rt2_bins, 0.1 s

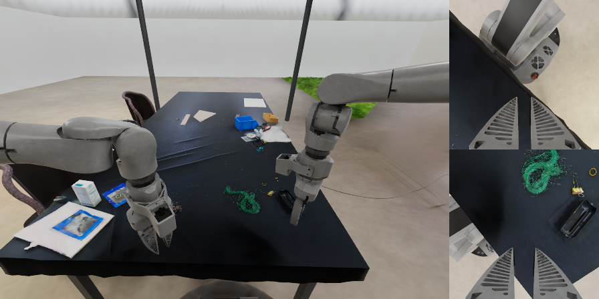R 279 -229 108, -1 0 -100, 77 -63 0, 39. L 200 189 93, 0 0 -100, -66 75 0, 22. Base. Camera -118 22 589, 87 -3 -50, -3 -100 1

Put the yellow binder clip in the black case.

0 128 128 128 128 128 128 172 128 128 128 128 128 128 209 132 128 128
